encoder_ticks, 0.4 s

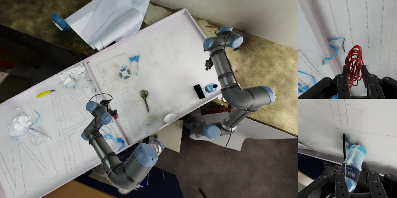R joints -105 -124 -63 -121 98 -24, 500 -538 200, -56 29 -78, 0 -94 -34, 33. L joints -63 -106 -101 -82 92 35, 475 411 111, -30 -12 -94, -12 -98 17, 29. Camera 376 98 1149, 10 -4 -99, -41 -91 -1
858,635,1336,666,3162,1775,33,1334,847,896,1116,3093,2444,29

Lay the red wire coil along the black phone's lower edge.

858,635,1336,666,3162,1775,33,1313,860,881,1117,3086,2424,9
